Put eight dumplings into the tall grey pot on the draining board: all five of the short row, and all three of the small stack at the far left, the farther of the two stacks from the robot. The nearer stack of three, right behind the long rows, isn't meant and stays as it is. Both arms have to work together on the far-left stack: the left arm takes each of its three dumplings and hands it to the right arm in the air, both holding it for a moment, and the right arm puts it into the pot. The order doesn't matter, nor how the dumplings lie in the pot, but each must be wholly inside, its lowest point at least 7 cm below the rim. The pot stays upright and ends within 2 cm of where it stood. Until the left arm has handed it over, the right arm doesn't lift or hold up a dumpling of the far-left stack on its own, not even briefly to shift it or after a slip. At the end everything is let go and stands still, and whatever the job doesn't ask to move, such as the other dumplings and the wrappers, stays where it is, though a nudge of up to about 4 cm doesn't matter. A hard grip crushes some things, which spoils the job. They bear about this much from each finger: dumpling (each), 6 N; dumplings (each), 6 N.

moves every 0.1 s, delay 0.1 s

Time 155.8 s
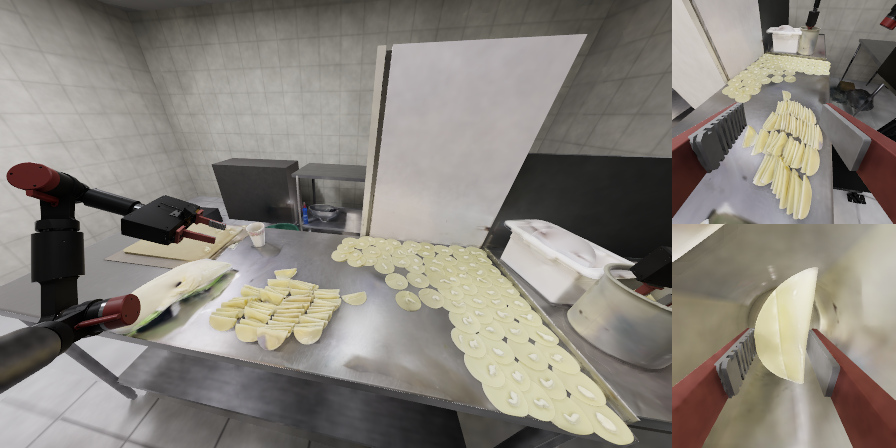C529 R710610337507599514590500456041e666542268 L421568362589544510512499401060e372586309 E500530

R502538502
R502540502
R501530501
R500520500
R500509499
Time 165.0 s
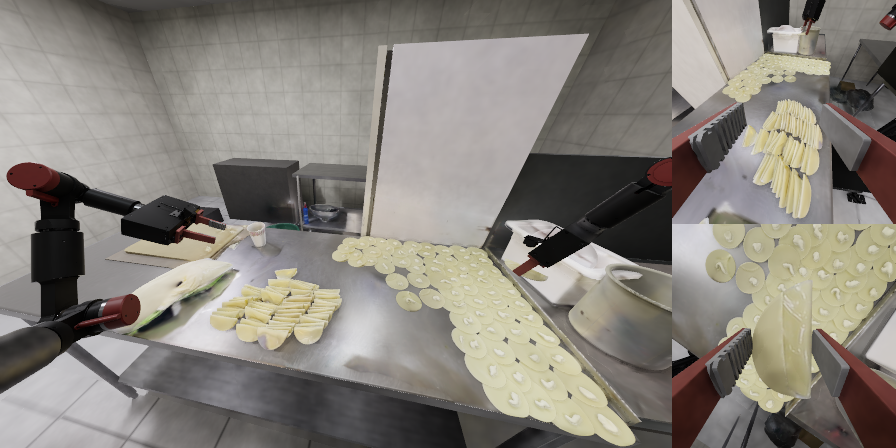C529 R632590349486596525590502543048e665537267 L421568362589544510512499401060e372586309 E500530

R583479485499529500500
R582484485499528499500
R585487485499528499500
R585493485499528500500
R584497485498528500500
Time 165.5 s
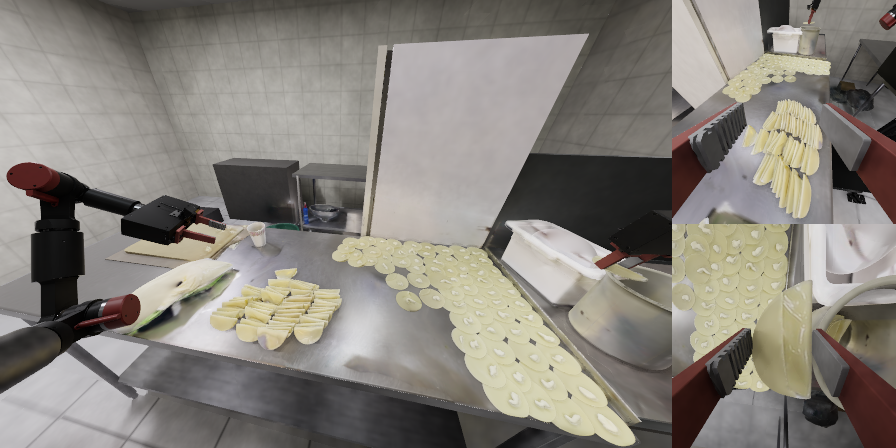C529 R678581342501596527600502490048e667537258 L421568362589544510512499401060e372586309 E500530

R572509487497525500500
R562519489497523500500
R536536494495512501500
R512550498494502502500
R503547501496500502500
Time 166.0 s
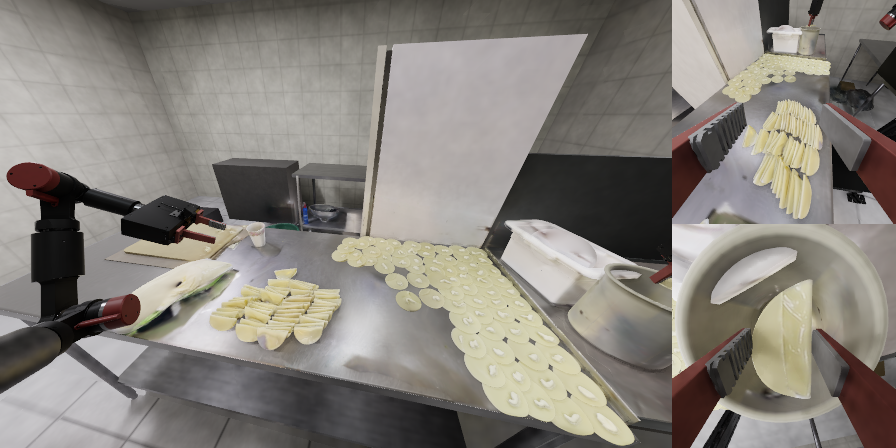C529 R709593336509598518590500456048e666537264 L421568362589544510512499401060e372586309 E500530

R502542501497500502500
R502538502
R502537502498500501500
R502537502
R501536502
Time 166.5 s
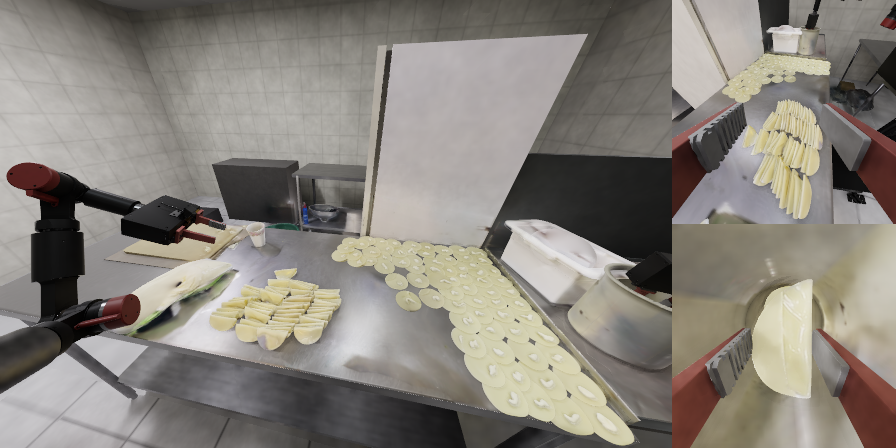C529 R710614337506599514590500456048e666544268 L421568362589544510512499401060e372586309 E500530

R501527501
R501519500
R500509500
R500503499
Re498498504
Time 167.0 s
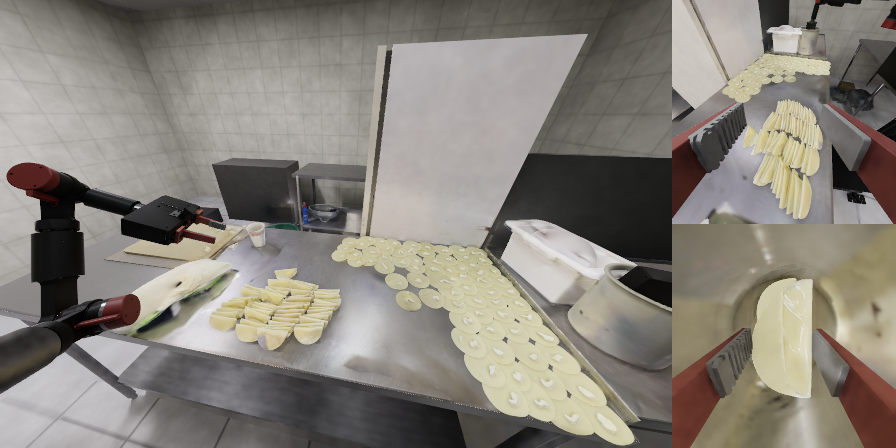C529 R710625337506599513590500457048e667548269 L421568362589544510512499401060e372586309 E500530

Re498498504
R499499501
hold
hold
hold
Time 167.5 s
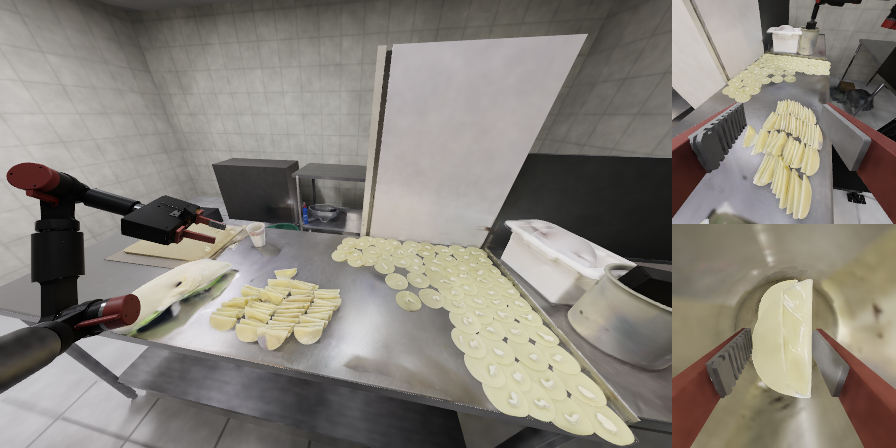C529 R710625338506599514590501457048e666548269 L421568362589544510512499401060e372586309 E500530

hold
R500500500499500500510
R500500500499500500510
R500500501500500500505
hold
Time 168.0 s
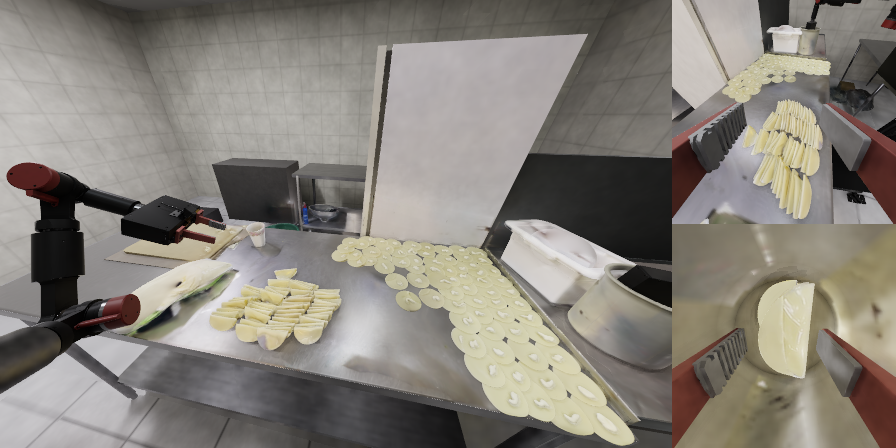C529 R710625338506599513590500456057e666547269 L421568362589544510512499401060e372586309 E500530

hold
hold
R500490499
R499480499
R499461498
R499445497502500499500
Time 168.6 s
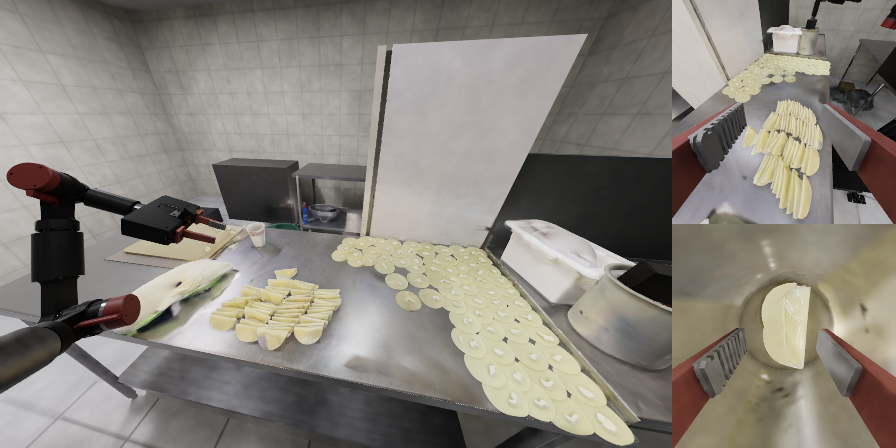C529 R710616337506599513590500456057e666544268 L421568362589544510512499401060e372586309 E500530

R499438499504500498500
R499437499505500497500
R499446499505500498500
R499452499505500498500
R499467499503500498500
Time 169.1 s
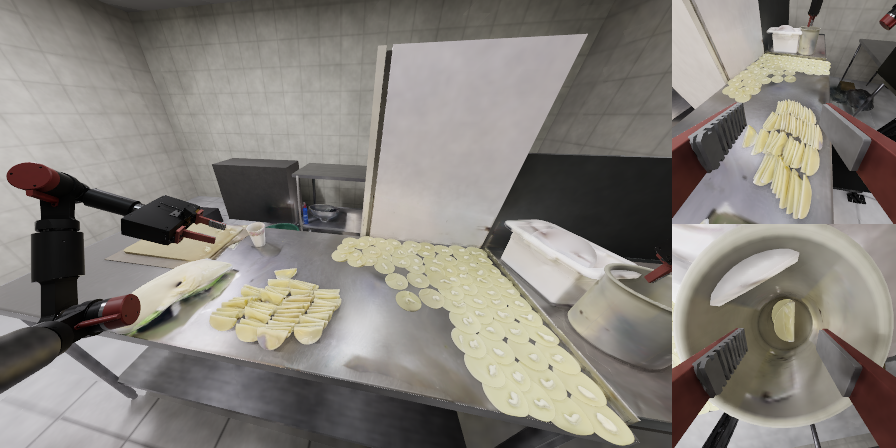C529 R709588336509598520590501456057e665535265 L421568362589544510512499401060e372586309 E500530

R500479500502500499500
R500490500
R500497500
hold
hold
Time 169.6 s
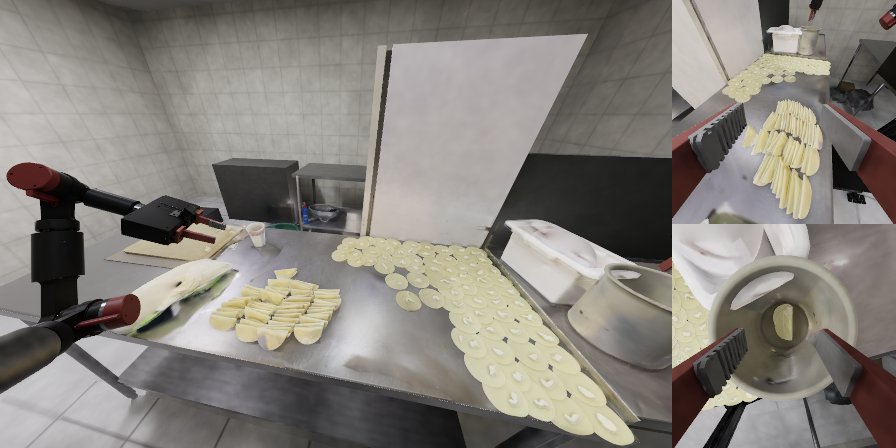C529 R709581336511597522590500456057e664531264 L421568362589544510512499401060e372586309 E500530

hold
hold
hold
hold
hold
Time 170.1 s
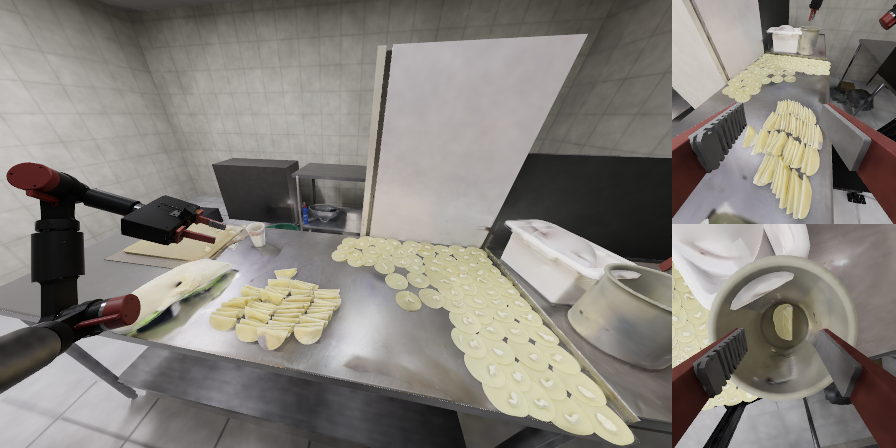C529 R709581336511597522590500456057e664531264 L421568362589544510512499401060e372586309 E500530

hold
hold
hold
hold
hold
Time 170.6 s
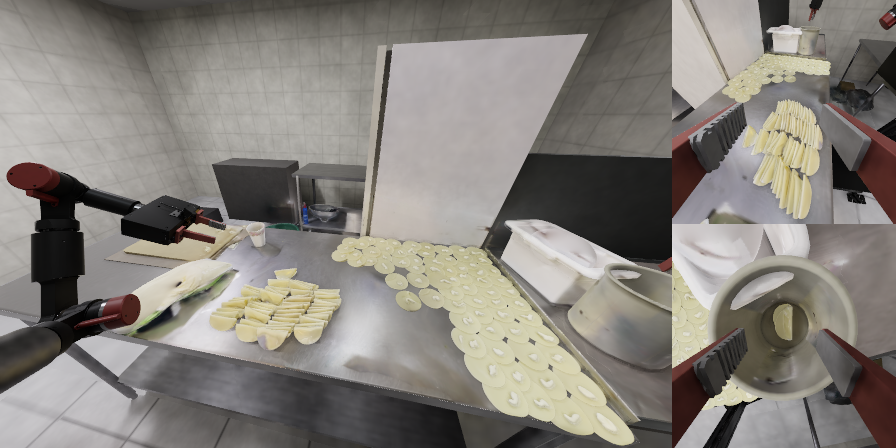C529 R709581336511597522590500456057e664531264 L421568362589544510512499401060e372586309 E500530

done
